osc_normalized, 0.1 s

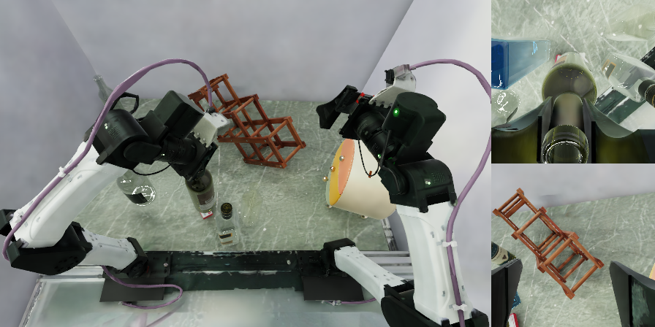R 277 -245 431, 97 14 -21, 7 -95 -30, 87. L 186 93 322, 41 -40 -82, -72 -69 -2, 28. Camera -126 -3 854, 52 -4 -85, -1 -100 4

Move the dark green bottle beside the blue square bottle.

[0.000, 0.000, 0.000, 0.000, 0.000, 0.000, -1.00, -0.027, 0.052, -0.002, 0.030, 0.012, 0.004, 1.00]
